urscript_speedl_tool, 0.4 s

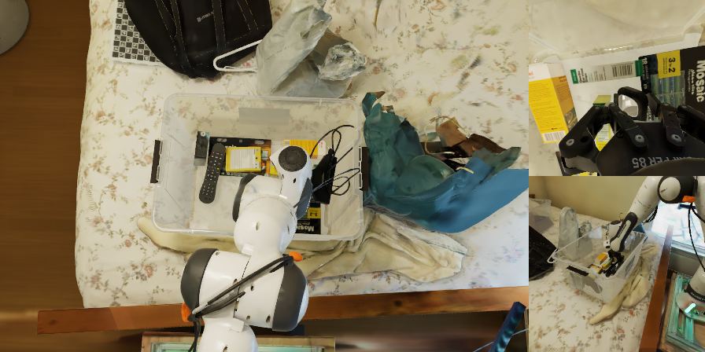R 109 1389 291, 12 99 -2, -19 0 -98, 52. Camera 1423, 0 97 24, 100 0 0

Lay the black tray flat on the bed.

speedl(in_tool([-0.002, -0.028, 0.001, 0.00, 0.01, 0.00]), a=5)
rq_move(231)
